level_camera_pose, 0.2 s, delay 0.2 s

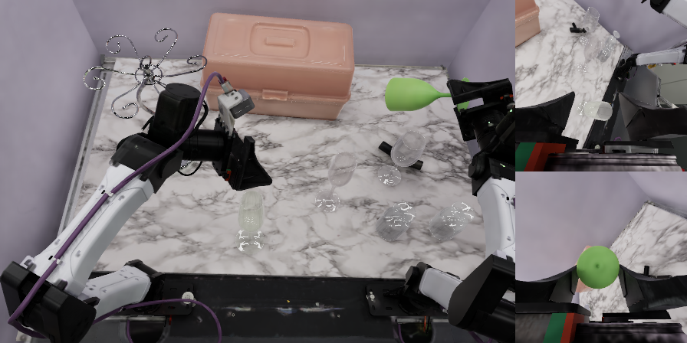R 468 638 552, 14 16 98, 53 82 -21, 75. L 22 645 374, 91 37 20, 36 -46 -81, 91. Camera 936, 3 87 49, 100 -3 0
R617660388514516598553582479075 L505661343591537520536454419091

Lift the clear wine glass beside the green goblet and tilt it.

R636671382531535588584533457035 L491668331578562507513494401091
